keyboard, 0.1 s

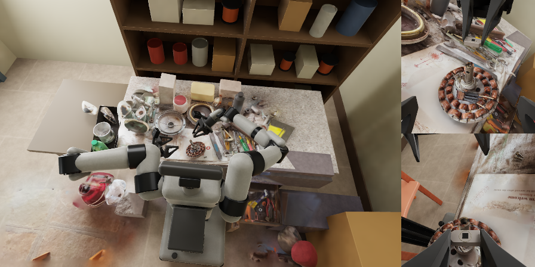R -15 1037 561, -73 53 -44, -25 39 89, 25. L -130 1040 506, 89 24 38, 45 -45 -77, 89. Camera 1178, 1 88 48, 100 -2 0

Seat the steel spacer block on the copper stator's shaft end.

R> a2 s1 x25 L> x1
